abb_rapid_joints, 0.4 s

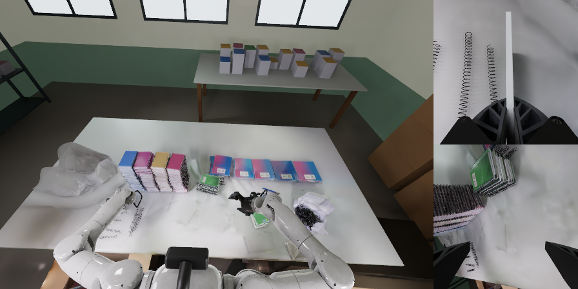R joints 17 -7 -28 -114 171 28 -33, 410 -188 226, 36 61 -71, -36 -61 -71, 88. L joints 37 -23 -19 -80 -144 -24 70, 433 546 64, 14 49 -86, 99 -1 16, 6. Camera -57 -70 1206, 69 0 -72, 3 -100 3
T_ROB_R: MoveAbsJ [16.8,-6.6,-28.2,-114.1,170.5,28.2,-33.0], vmax, fine, tool0;
T_ROB_R: g_MoveTo 88.5;
T_ROB_L: MoveAbsJ [37.1,-22.7,-18.8,-80.1,-144.4,-23.5,70.4], vmax, fine, tool0;
T_ROB_L: g_MoveTo 6.0;

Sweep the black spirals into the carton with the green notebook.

T_ROB_R: g_MoveTo 89.8;
T_ROB_L: MoveAbsJ [41.0,-13.6,-17.3,-91.3,-146.4,-25.8,72.2], vmax, fine, tool0;
T_ROB_L: g_MoveTo 3.0;
